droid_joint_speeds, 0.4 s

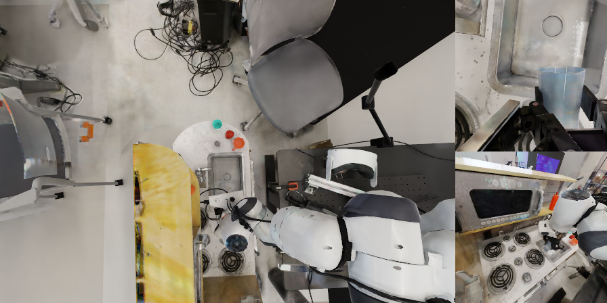R joints -13 49 7 -114 -56 159 -55, 560 -44 74, 6 -23 -97, -98 -19 -2, 45. Camera 565 -215 1078, 0 -6 -100, -100 0 0

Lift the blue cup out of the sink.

[0.27, 0.15, -0.05, 0.11, 0.02, -0.02, 0.30, 0.94]
